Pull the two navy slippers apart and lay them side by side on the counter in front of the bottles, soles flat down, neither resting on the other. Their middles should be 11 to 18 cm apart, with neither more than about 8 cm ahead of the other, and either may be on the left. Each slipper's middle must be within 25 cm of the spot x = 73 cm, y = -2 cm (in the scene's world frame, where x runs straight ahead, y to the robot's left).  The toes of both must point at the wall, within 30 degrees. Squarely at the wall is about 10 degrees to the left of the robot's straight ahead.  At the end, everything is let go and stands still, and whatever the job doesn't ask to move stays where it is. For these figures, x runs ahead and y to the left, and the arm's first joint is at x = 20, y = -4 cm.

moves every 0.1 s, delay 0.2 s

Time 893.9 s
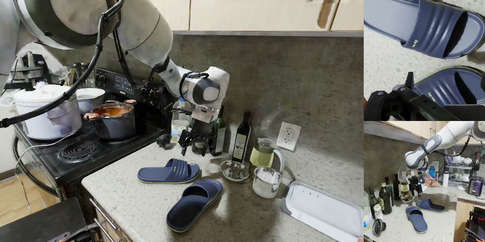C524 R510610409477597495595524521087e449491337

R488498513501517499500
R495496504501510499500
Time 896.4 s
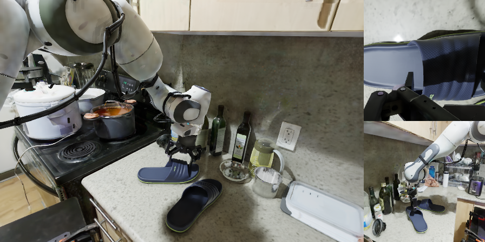C524 R501626413479598498598522502087e448494342

R500503504501497501500
R501503503
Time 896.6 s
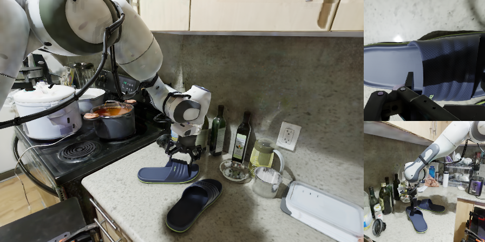C524 R501626413478598499598522504087e448494342

R502503502
R503502502
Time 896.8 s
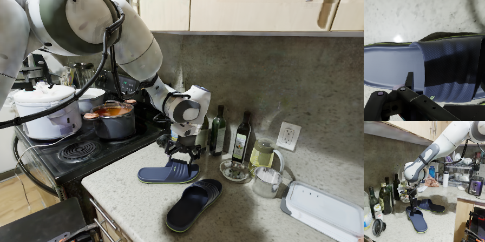C524 R501627413478598499597522505087e448494342

R503501502
R502500501
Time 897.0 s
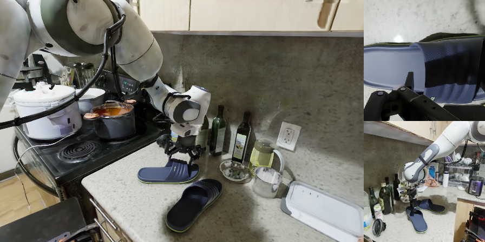C524 R501627414478598499597522505087e449495342

hold
hold
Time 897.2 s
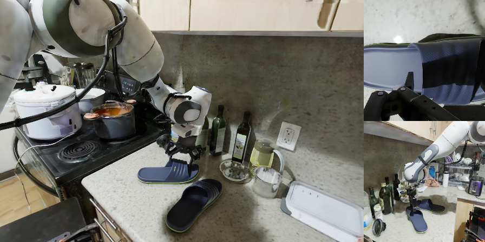C524 R502627414478598499597522505087e449495343

hold
R499499499
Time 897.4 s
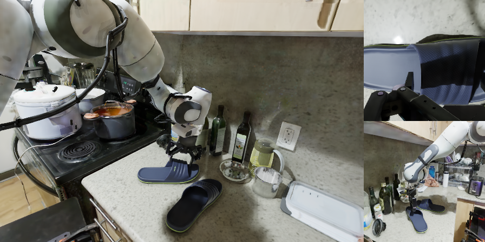C524 R502627414478598499597522505087e449495343

R499499499
R499499498
R499499498
R499499498
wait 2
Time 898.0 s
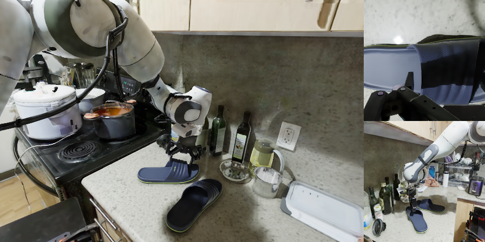C524 R501627414478597499597522506087e449495343

hold
hold
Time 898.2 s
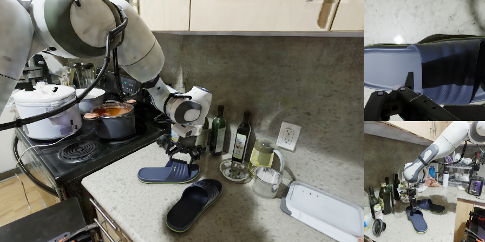C524 R501627414477597499597523506087e449495343

R500500499500500500460
R500500499500500500460
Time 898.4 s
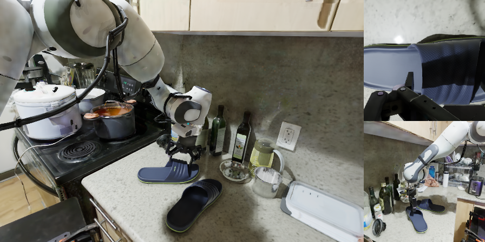C524 R501627414477597499597523506086e449495343

R500500499500500500460
R500500499500500500460
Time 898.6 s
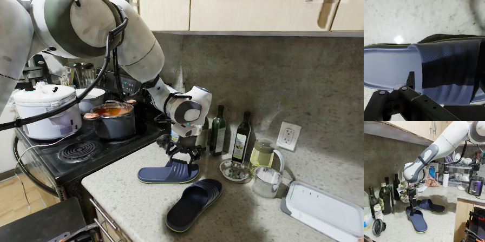C524 R501627414477597499597523506070e449495343

R500500499500500500460
R500500499500500500460
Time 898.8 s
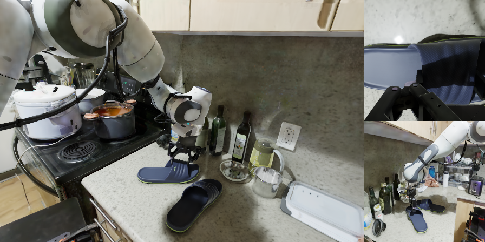C524 R501627414477597499597523505058e449495343

R500500499500500500460
R500500499500500500460
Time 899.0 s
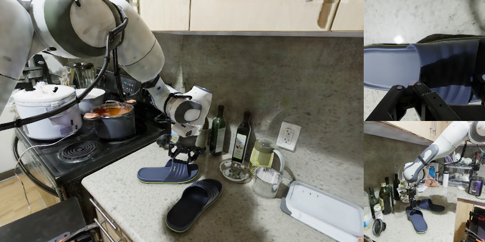C524 R501627414477597499597523505058e449495343

hold
hold
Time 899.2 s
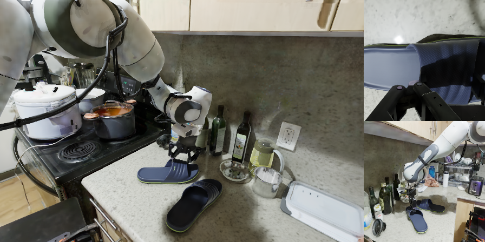C524 R501627414477597499597523505057e449495343

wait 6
R499489500
R499478500
R499470500
R500465500
R500472500
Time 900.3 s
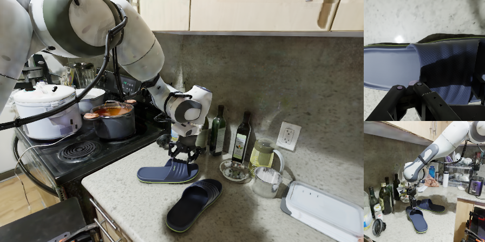C524 R501625414477597499597523506057e449494342

R500482499
R500491499
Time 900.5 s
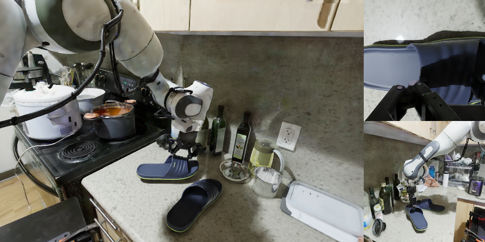C524 R501620414477597500597523506057e448492341

R500496498
R500498498
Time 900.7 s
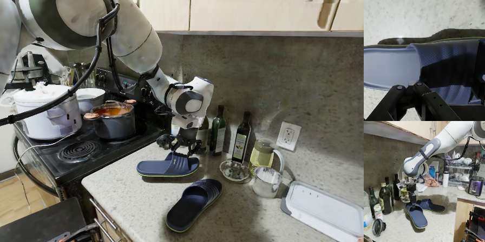C524 R501618414477597500597523506057e447492340

R499498499
R499498500
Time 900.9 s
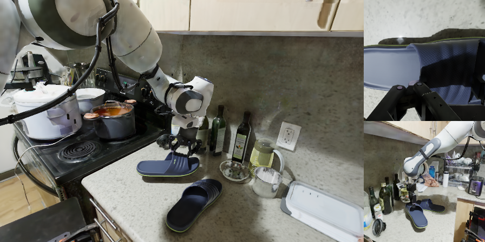C524 R502618414477597499597523506057e447491340

R499498500
R499498500
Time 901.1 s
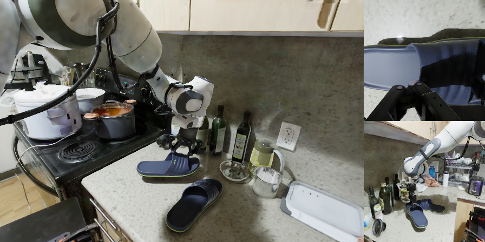C524 R502618414477597499597523506057e447491340

hold
hold
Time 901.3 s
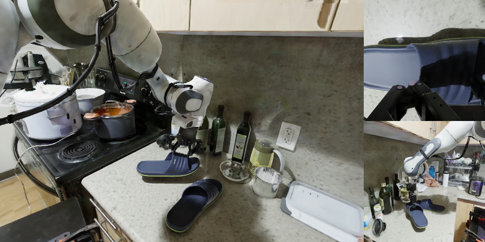C524 R501618414477597499597523506057e447491340

hold
hold
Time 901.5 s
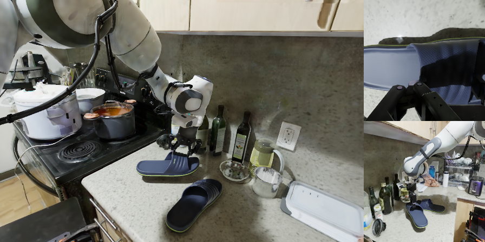C524 R501617414477597499597523505057e447491340

hold
R498500499500493500490
R495498497500486500490
R491498494500473500490
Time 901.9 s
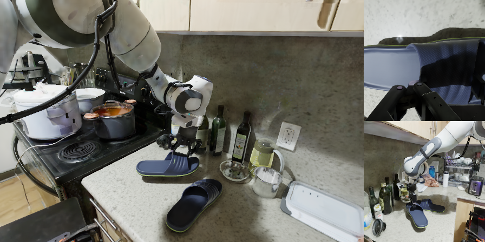C524 R501618413478597498597522507057e447491340

R487497493501463500490
R484503491502456501490
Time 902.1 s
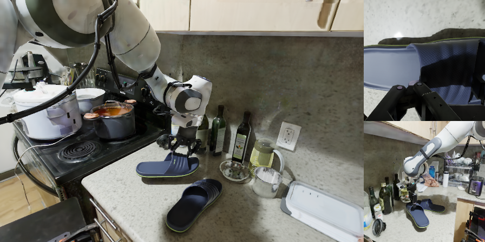C524 R500617412479598494596522519057e446491340

R481509490502453501490
R483518491502459502490
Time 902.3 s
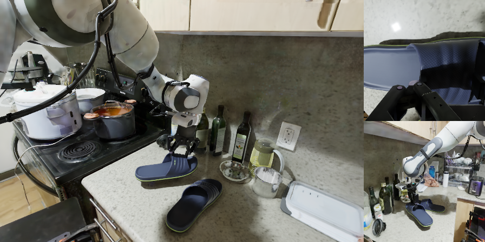C524 R499617411481598491592521533057e445490340

R487524493502466501490
R493526498503477501490
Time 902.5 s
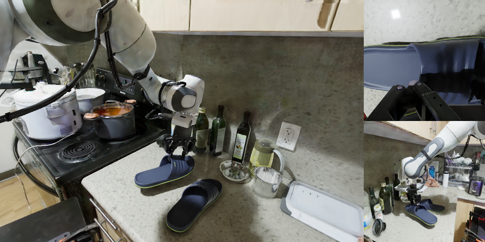C524 R495620409482597485580523555057e445490340

R498527502503486501490
R501521505503492501490
